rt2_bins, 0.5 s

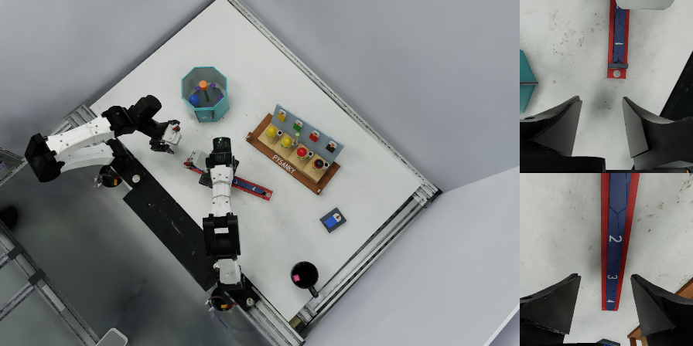R 235 -21 63, -12 19 -97, 91 42 -3, 67. L 188 187 109, 31 -67 -68, -90 -44 3, 57. Camera 116 -321 1487, 15 16 -98, 72 -70 0

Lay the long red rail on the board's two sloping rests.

0 128 128 127 128 128 128 63 129 136 137 128 128 128 88
